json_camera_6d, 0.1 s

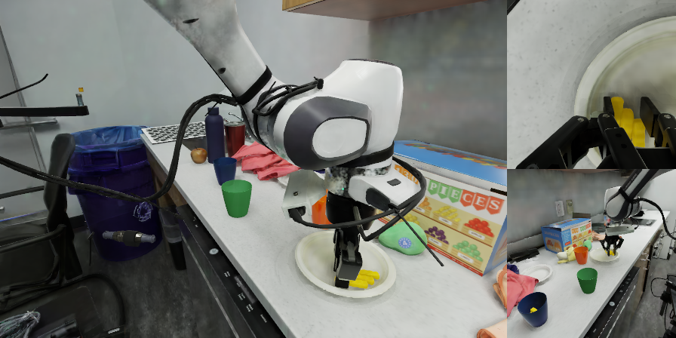R 155 186 454, 2 93 37, 22 -37 90, 32. Camera 357, -1 -93 -37
{"arm": {"position": [0.155, 0.186, 0.454], "rotation": [-0.975, -0.069, 0.211, 0.221, -0.369, 0.903], "gripper": 0.032}}

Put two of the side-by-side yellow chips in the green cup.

{"arm": {"position": [0.155, 0.184, 0.453], "rotation": [-0.975, -0.067, 0.211, 0.221, -0.361, 0.906], "gripper": 0.000}}
